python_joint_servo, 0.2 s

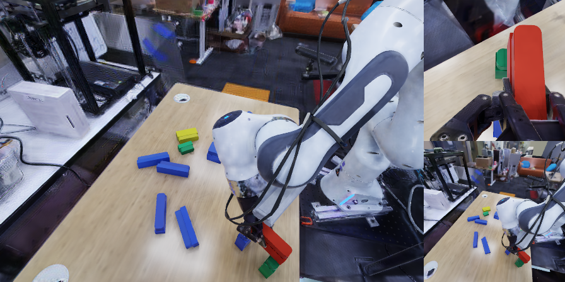R joints 0 3 28 -136 32 120 44, 328 294 136, -43 33 -84, 61 79 0, 32. Camera 467 513 693, 7 -69 -72, -98 -16 5
arm.servo_j([-0.006, 0.054, 0.492, -2.382, 0.567, 2.101, 0.760])
arm.gripper.move(0.032)

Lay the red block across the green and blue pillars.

arm.servo_j([0.005, 0.118, 0.498, -2.348, 0.561, 2.138, 0.782])
arm.gripper.move(0.000)
